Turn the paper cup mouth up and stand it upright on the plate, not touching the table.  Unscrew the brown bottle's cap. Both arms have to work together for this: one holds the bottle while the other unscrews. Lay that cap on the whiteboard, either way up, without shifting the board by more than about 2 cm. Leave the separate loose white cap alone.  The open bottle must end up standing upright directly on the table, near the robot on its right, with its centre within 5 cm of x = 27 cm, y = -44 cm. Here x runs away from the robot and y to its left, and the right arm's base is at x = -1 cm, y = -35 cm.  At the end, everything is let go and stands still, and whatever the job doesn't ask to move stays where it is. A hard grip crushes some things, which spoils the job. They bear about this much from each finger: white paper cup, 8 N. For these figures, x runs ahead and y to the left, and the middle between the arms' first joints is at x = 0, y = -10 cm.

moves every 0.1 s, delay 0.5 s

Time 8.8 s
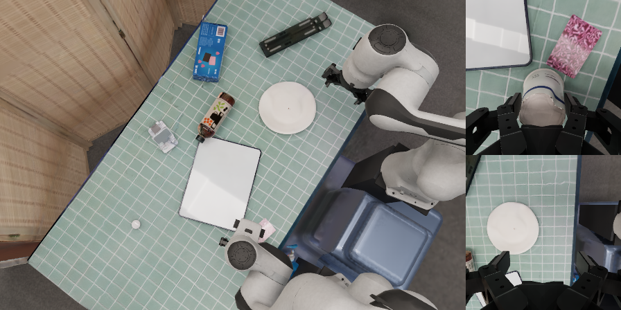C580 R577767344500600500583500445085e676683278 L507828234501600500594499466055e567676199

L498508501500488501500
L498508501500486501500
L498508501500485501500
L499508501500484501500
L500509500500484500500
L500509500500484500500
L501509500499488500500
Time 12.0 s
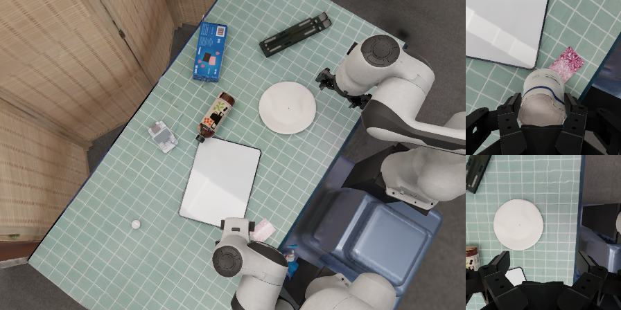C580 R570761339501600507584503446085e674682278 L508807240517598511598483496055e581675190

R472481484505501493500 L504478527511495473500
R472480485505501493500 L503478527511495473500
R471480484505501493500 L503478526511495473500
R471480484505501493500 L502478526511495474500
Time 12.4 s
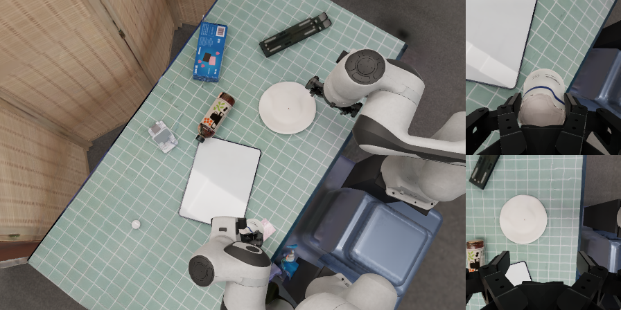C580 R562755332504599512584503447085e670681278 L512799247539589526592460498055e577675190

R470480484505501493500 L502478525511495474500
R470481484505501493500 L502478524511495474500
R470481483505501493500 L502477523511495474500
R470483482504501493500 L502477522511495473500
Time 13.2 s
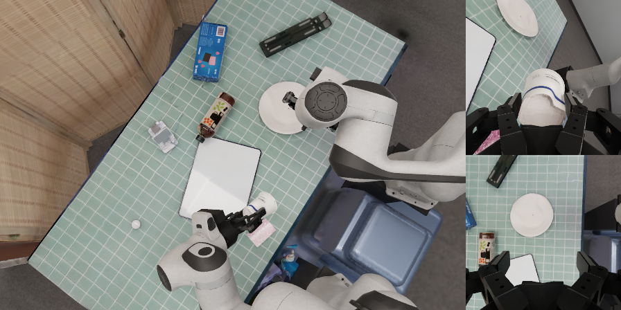C580 R548743322510597522585503448085e658677282 L517786263569553550564423493055e560677198

R471497473502501495500 L502476521510495473500
R472501472501501496500 L502476520510496473500
R473504472501502497500 L503476521510496473500
R476506474501502497500 L504476521510497472500
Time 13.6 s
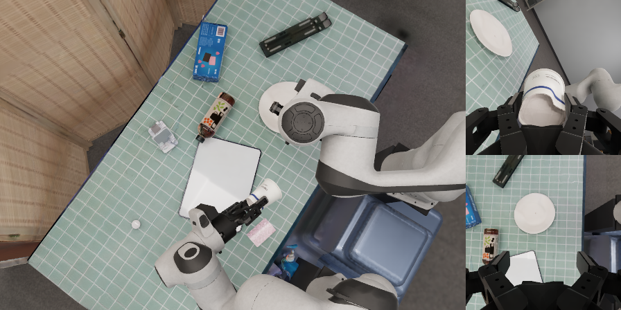C580 R540739315514595526586502448085e650676285 L519779271575527560543411486055e552679203

R478507475501502497500 L505476521509497472500
R481507477500502497500 L506476521509497472500
R482507479500502497500 L507476520510497472500
R484506482 L507476518510497472500
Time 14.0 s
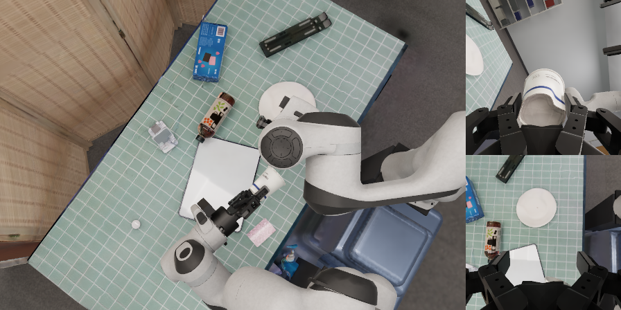C580 R532738307515595529586501449085e642675288 L521772279574499567522406475055e545683207

R486505485 L507478516509497474500
R489503489 L506482510507499479500
R492502492 L505484507505500482500
R493502494 L503486505504500484500
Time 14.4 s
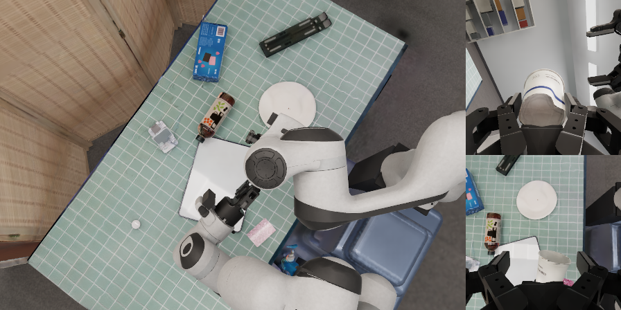C580 R526740298516594529586501449085e635676290 L522764288565470570498408462055e539687212

R494501494 L503486504504501485500
R495501495 L503488503503501487500
R496501495 L504489503503502488500
R496502496 L504490502503502488500
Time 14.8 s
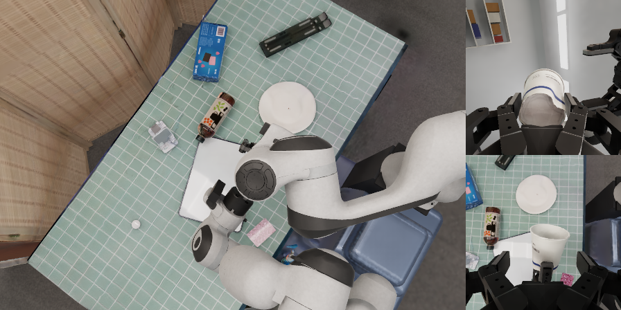C580 R523741294517594528586500448085e631676291 L524759294553451569483414452055e536690215

R496502496 L504490502503502488500
R496502497 L504492501503502490500
R497501498 L503494499502503492500
R497501499 L503496497501503494500
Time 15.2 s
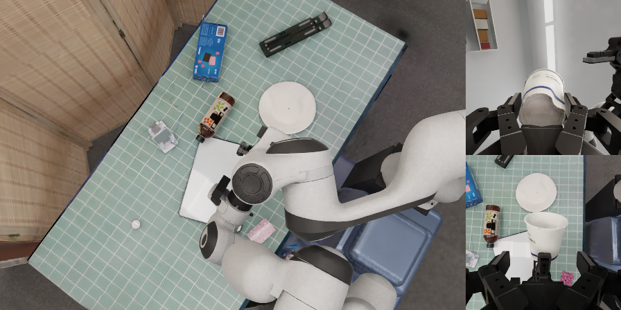C580 R522742292517595528586500448085e630676292 L524756296546443568476418448055e535691217

R498500499 L502497496500504495500
R498500499 L502497496500504495500
R498501499 L502496496500504496500
R498501499 L502497497500503497500
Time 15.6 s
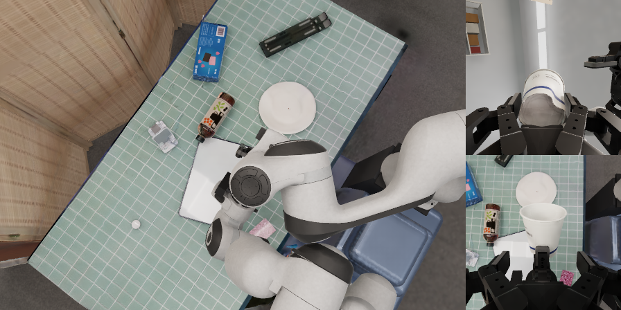C580 R522742292517595528586500448085e629677292 L524754298541438567471422444055e535691218

L502499498499502498500
hold
hold
hold
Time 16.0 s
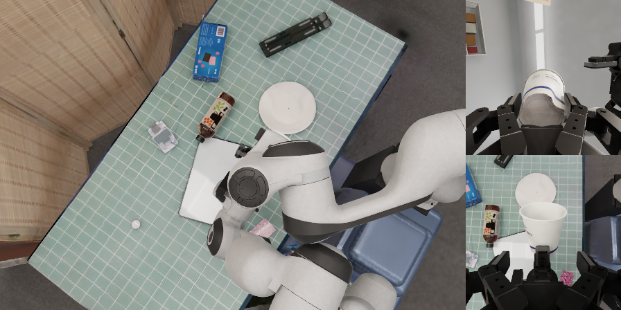C580 R522742292518594529585500448085e628677292 L524754298540436566469423444055e534691218

hold
hold
hold
hold
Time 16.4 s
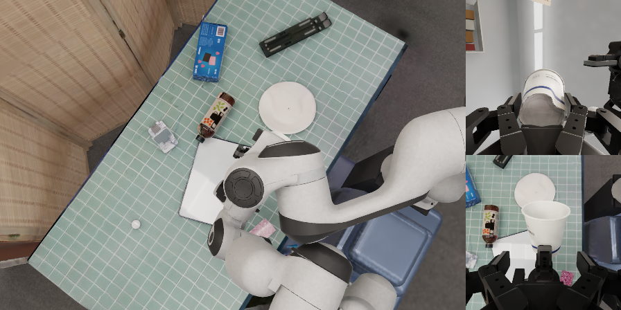C580 R521742291519594528585499447085e626677293 L525753297540436565466423445055e534692218

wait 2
R504504504
R506508507
R511516513
R515523519
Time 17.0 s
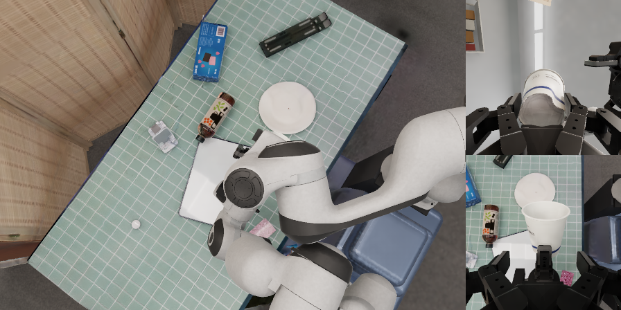C580 R521742291519594528585499447085e626677293 L525753297540436566466423446055e534692218

R517527522
R517527523500499503500
R515522519499498503500
R514517515499498503500
R511510510498498503500
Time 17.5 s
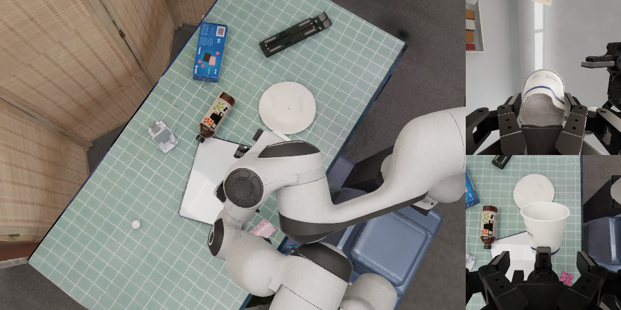C580 R522745293520594529584498447085e627677293 L525753297540436566466423446055e535691218

R507506506498498503500
R505504503497498502500
R503504502497498502500
R502504502497498502480
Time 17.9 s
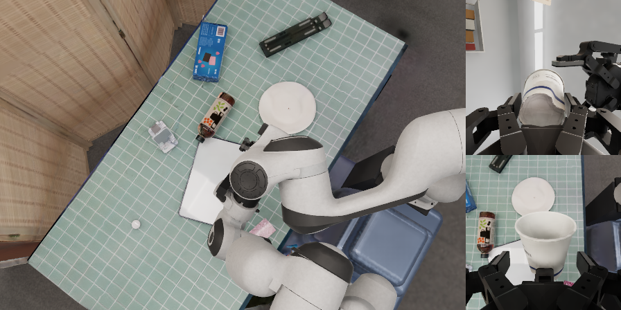C580 R526751298521593531584499446085e630676292 L525753297540436566466423445055e535691218

R502504502497498502480
R503503503497498502483
R503502502498499501492
R502500501
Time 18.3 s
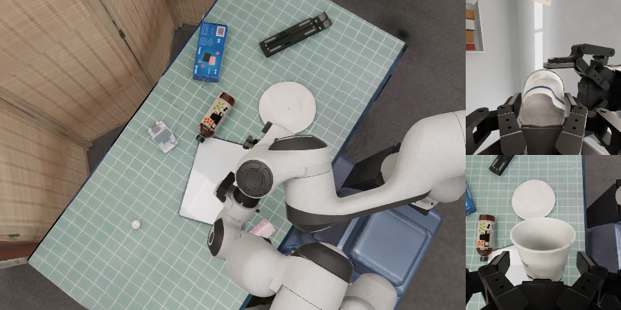C580 R527752299520593531584500446085e632676291 L525753297540436566466423445055e535691218

hold
hold
hold
R498501499
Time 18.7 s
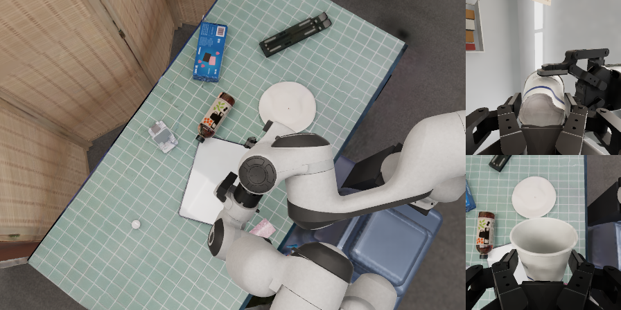C580 R527753300518594529585500447065e634676291 L525753297540436566466423446055e535691218

hold
hold
R500498502
R502495505
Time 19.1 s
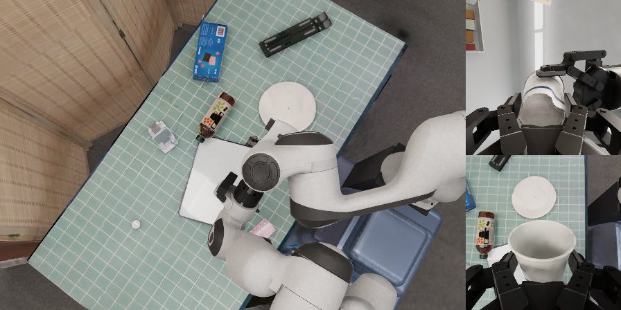C580 R528752300518594529585500448065e635676290 L525753297540436566466423446055e535691218

R504492508
R506489510
R508487512
R509486512
R513482516 L496505495
R517479519 L493511490
R521489530505501496500 L486521480
R524499539509501494500 L479530471500500501500
R522508535510500494500 L478529473
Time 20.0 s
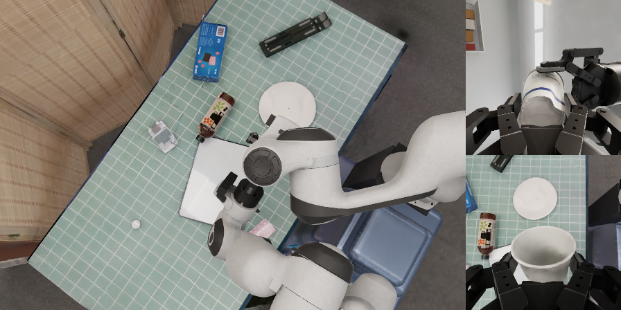C580 R528751302517594529585500448065e636675290 L525753297540436566466423446055e535691218

R520522531512500492500 L478522475502502505500
R517529530513500492500 L480516479503504509500
R514535530515500492500 L481511480503506512500
R510539530515500492500 L482506482502506514500
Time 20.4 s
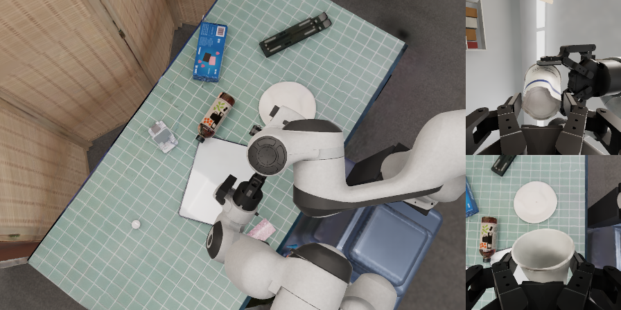C580 R531748308518594529585500447065e638675290 L524756293542438567467421448055e533692217

R507541530516501492500 L483504483502507515500
R506542529515501493500 L484504484501507516500
R505542529515501493500 L486503485501507517500
R504541529515501493500 L486503485501507517500
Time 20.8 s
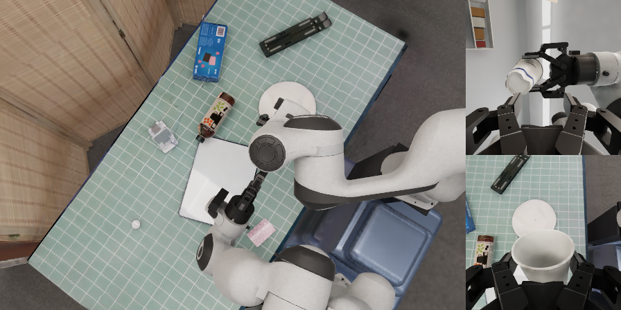C580 R536754316524589537585499448065e639675290 L520761286546442567471419450055e529694216

R504540529516501493500 L487502486500506518500
R503540529516501494500 L487502486499506518500
R503541529515501494500 L487502486499506519500
R503541529515501494500 L486502486499506519500
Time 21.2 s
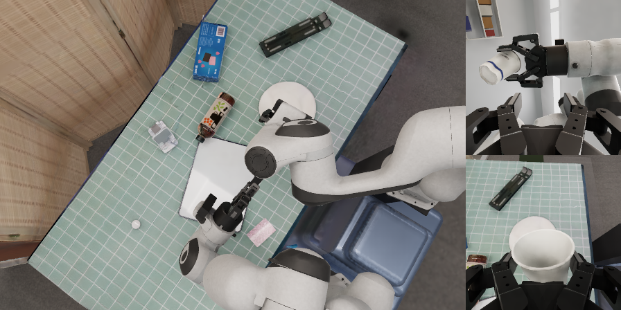C580 R541767326533580550586498448065e633676292 L516762279560451564481414452055e528694214

R503541529515501493500 L486503487499506519500
R503540530516501493500 L486503487499506519500
R504539530516501493500 L486504487499506519500
R504539530516501493500 L486504487499506519500
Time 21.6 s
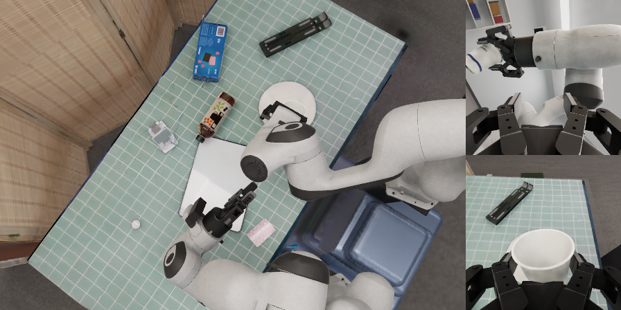C580 R544779334539570561585498448065e625678297 L513762274571463560492411454055e529693212

R504539530517501493500 L486503486498506519500
R503538529517501493500 L486503487499506519500
R501539526516501493500 L485503485499507520500
R498541523515501494500 L484503484499507521500
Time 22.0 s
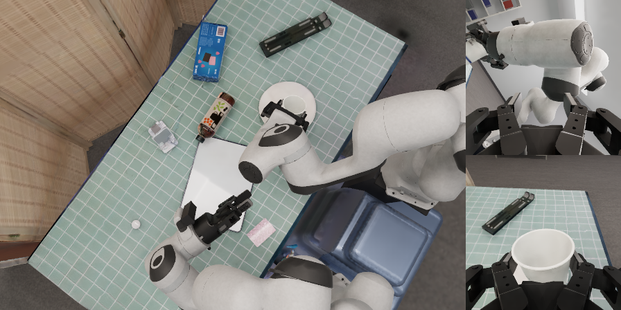C580 R547791342543559569586498449065e614681303 L510762269580477556505410457055e531691210

R494534519513501496500 L485503487499506518500
R491534514511501498500 L484502486499507519500
R489532511510501499500 L485503486499507519500
R488526508509500500500 L486503488499506517500
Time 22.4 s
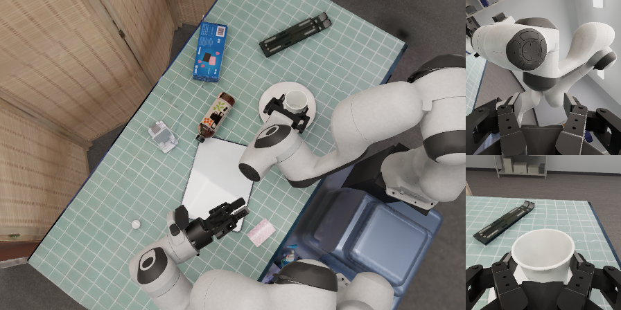C580 R551804350547546575585497448065e604688309 L507762263586493551518411458055e533689208

R488523506508500500500 L487502489499506516500
R488520505507500501500 L489502491500505514500
R488516505506500501500 L490503493500505512500
R488513505506500501500 L491503495500504511500
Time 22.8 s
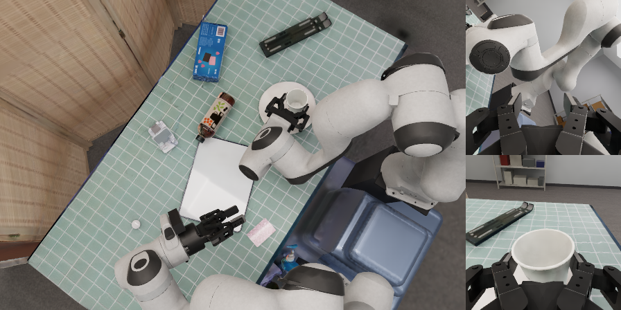C580 R553815354550539577585496447065e594695314 L504762258589511545531414459055e536687207

R488511505506500501500 L492503497501504509500
R489507505506500501500 L493503500501503507500
R489507505506499502500 L494503500501503506500
R489507505506499502500 L494504500501503506500
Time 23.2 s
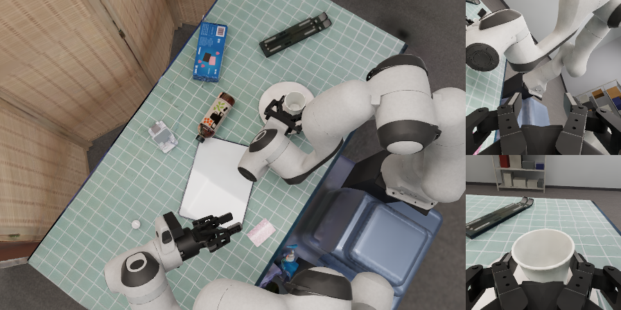C580 R553822355550538578585496447065e589700315 L501762254588524540540418459055e538686205

R489508505506499502500 L493504499500503507500
R489509505505499502500 L493503500500503507500
R489507505505499502500 L495502501501503505500
R489505504505499502500 L496502503501502504500
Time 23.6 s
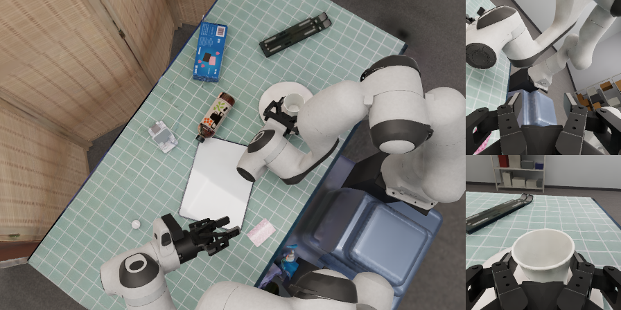C580 R552825355551537578585496447065e587703316 L500762252588530538545421459055e540685205

R489503504505499502500 L497502504501502503500
R489502504505499502500 L497503504
R489501505505499502500 L497503504
R489501505505499502500 L497503504
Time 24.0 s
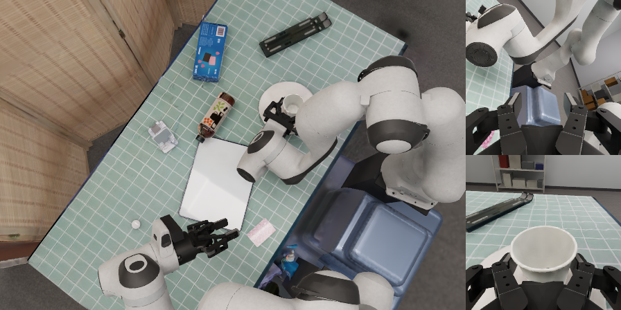C580 R553827355551537578585496447065e586704316 L499762250587534537548422459055e541684204

R491501504505500501500 L497502503
R495500502504500500500 L498502502
R497500501 L498502500
L498502500
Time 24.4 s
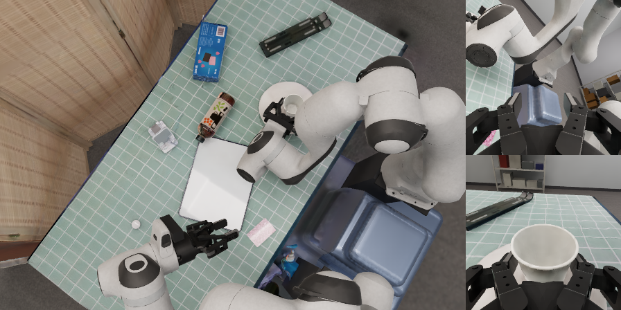C580 R552828355550537578585497447065e585705316 L499762250586535536549423458055e541684204

L498502500
R501498500 L499501500
R501498500
R501498500
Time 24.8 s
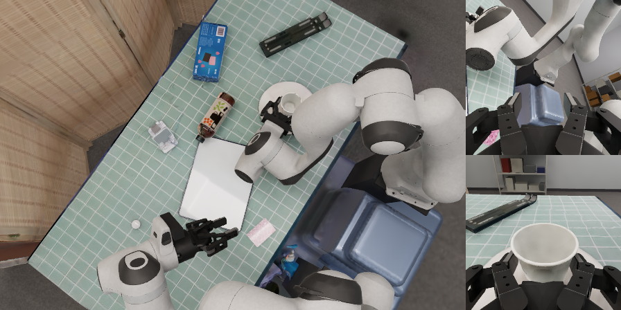C580 R550828356549534580585500447065e584707316 L498762251586536535549424457055e541684205

hold
hold
hold
R501498500499500500520 L501500500501502503500
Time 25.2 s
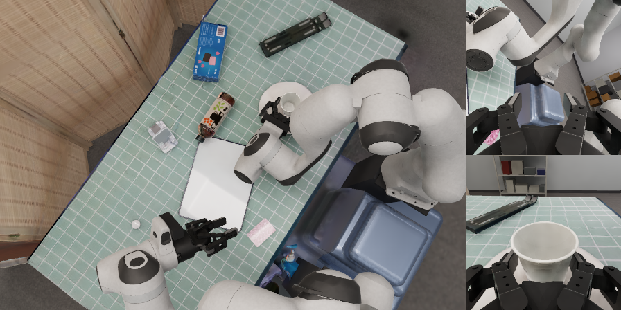C580 R549828356550534580585500447065e583707316 L498763251586536535549424457055e541684205

R501498500499500500520 L501500500501505508500
R500490498499500500517 L502501500501509515500
R499481497499500500509 L504501502500512520500
R498467494 L506499503500512522500
R498456490 L508497504501511521500
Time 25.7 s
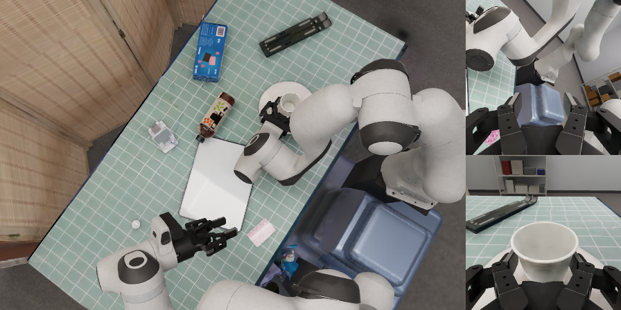C580 R549828356550534580585500447066e583707316 L498763251586536535549424457055e541684205

R499451487 L509498502501510519500
R497449485497500500500 L510500500501509518500
R495450485496500500500 L511502498502508517500
R494451485495500501500 L512503498502508517500
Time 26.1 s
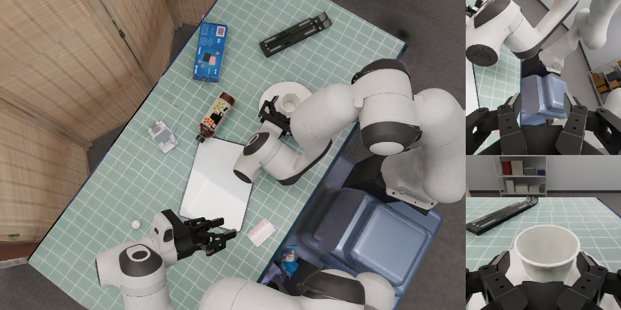C580 R548825356549533580585501447085e585705315 L497765251583549526555432451055e544683205

R497465488495500500500 L512503498502506512500
R487477488492500502500 L513503498501506513500
R476488487488500504500 L512504499501507514500
R465494486485500506500 L512504499501508516500
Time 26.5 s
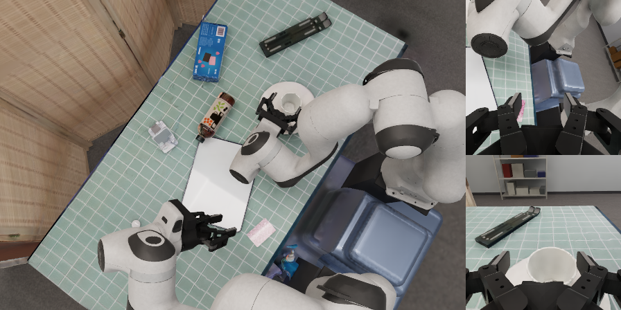C580 R545813354549534580585502447085e589699313 L496764252576562519560442445055e549680204

R456501486482500508500 L513503499501508517500
R451505487480500509500 L513503499502509517500
R451509488480500510500 L513503498502509517500
R450512489480500510500 L513503498502509517500
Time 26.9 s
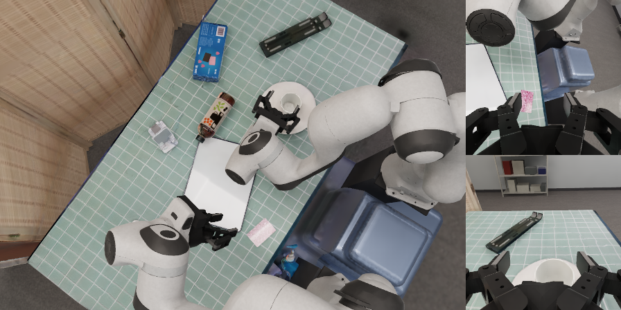C580 R541801351548539579585502447085e595693310 L497764252568572513563452439055e556678201

R449514488480500509500 L513504497502509518500
R448516487480500509500 L513504497502509518500
R447518487479500509500 L513504497502509518500
R445518487479500509500 L513504497502509517500
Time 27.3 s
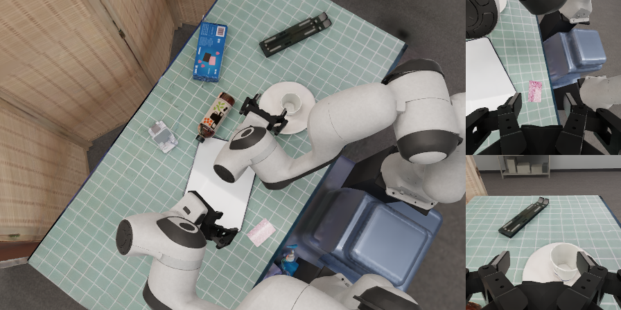C580 R528800348543554572585502448085e595693310 L497765253557582507563462433055e563676199

R445518487479500509500 L513505497502508517500
R444517487479500509500 L513505497502509518500
R445516487480500509500 L512506496502509518500
R449515488481500509500 L512505496502508516500
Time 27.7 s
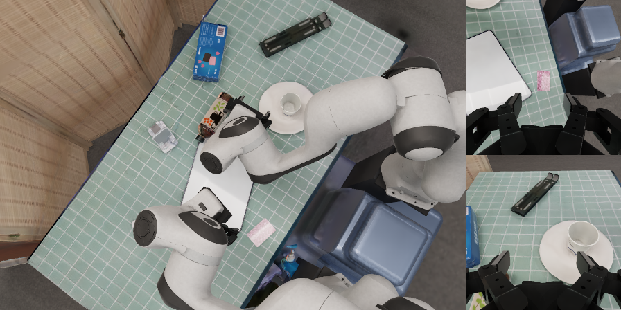C580 R516801345537567564585503448085e594694312 L497765253544590503562472427055e569675195

R460513490485500506500 L512505495502506512500
R465513491486500505500 L511505495502505511500
R469512491487499505500 L510506496502505511500
R470511491488499505500 L510506496502505511500
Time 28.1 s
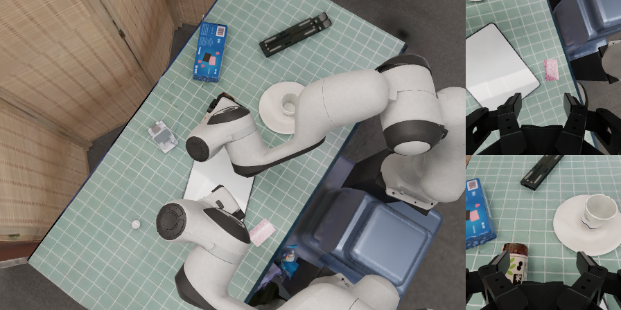C580 R501803342529581550585502448085e590699315 L497765254527596500558484420055e577675190

R473510492489499505500 L510506497502505510500
R476508492490499504500 L510505496502504508500
R481508493492499503500 L510505496502502506500
R482507493492499503500 L509505496502502506500
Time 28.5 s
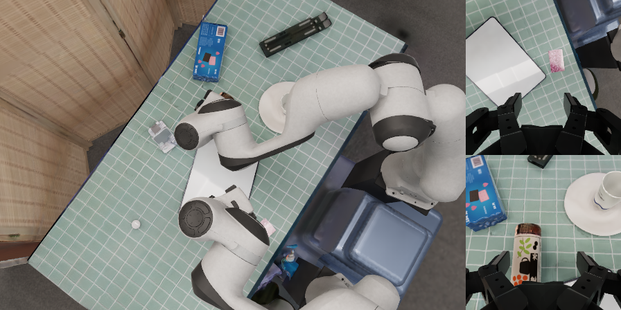C580 R492805341525588541585501447085e587703318 L498765254516599499554490416055e583675187

R482507493492499503500 L508505496501502506500
R482507493492499503500 L508506497501503506500
R481507494492499503500 L508506497501503507500
R484507495492499503500 L508506497502502505500
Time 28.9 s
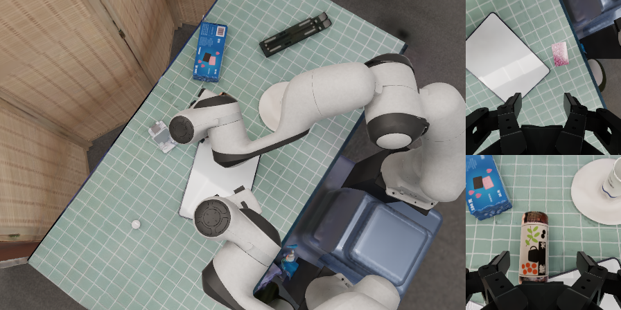C580 R487806340522590537585501447085e586705319 L499765254509600499550494414055e587676185

R487507495493499503500 L509505497502501504500
R490507495494499502500 L508505496
R491506495495499502500 L508505496
R492506495495499502500 L507505497
